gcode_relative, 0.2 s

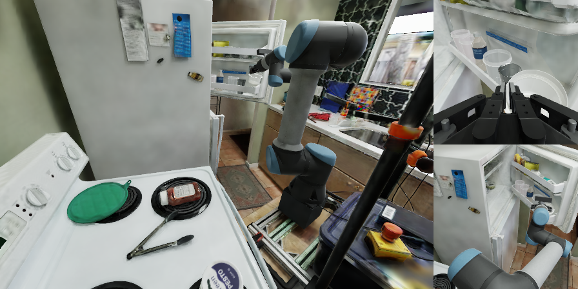R 637 -208 459, 89 -22 -40, -24 -97 0, 5. Camera -249 710 531, 72 -54 -45, -57 -82 6

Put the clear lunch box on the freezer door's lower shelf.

G91 G1 X-0.1 Y1.3 Z0.7 A-0.1 B-0.1 C0.0 S0.0
